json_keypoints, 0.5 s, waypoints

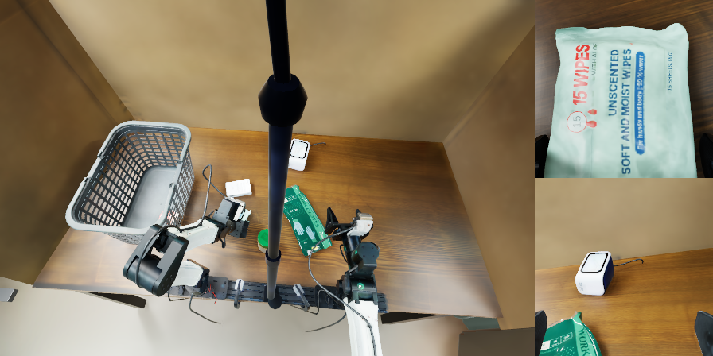R 246 -229 190, 99 12 -5, 11 -98 -19, 102. L 245 160 17, 46 -15 -88, -27 -96 2, 91. Camera -147 15 979, 54 3 -84, 8 -100 1
{"right": {"points": [127.3, -243.7, 196.2, 239.4, -169.5, 201.9, 253.0, -288.5, 178.8]}, "left": {"points": [190.3, 177.4, 122.2, 230.3, 106.4, 18.0, 260.7, 213.2, 16.1]}}

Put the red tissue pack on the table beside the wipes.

{"right": {"points": [127.3, -243.7, 196.2, 239.4, -169.4, 202.1, 253.0, -288.5, 179.0]}, "left": {"points": [200.3, 177.8, 154.2, 246.7, 109.1, 51.0, 273.8, 217.5, 51.5]}}
